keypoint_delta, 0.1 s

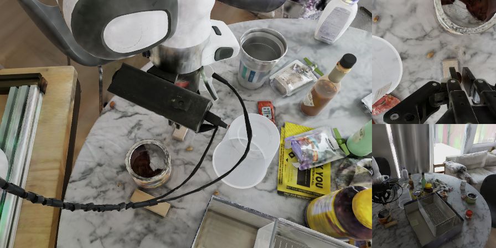R -18 480 247, -4 99 -15, -89 4 46, 10. Camera 549, 0 90 45, 100 0 0

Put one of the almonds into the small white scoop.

R519457547492504522510502516
